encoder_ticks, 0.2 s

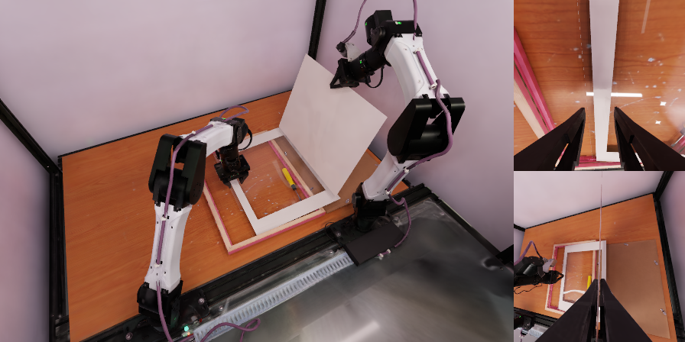R joints -23 81 94 -74 -26 -8, 319 -362 311, 58 23 -78, -4 -95 -30, 1. L joints -44 129 103 -62 3 -43, 308 -11 38, -1 -5 -100, -3 -100 5, 37. Camera -250 178 782, 59 -29 -76, -44 -90 0
1789,2973,3123,1210,1756,1953,1,1544,3521,3219,1344,2078,1560,37

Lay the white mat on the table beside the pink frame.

1789,2973,3123,1210,1756,1953,0,1541,3534,3207,1371,2077,1562,36
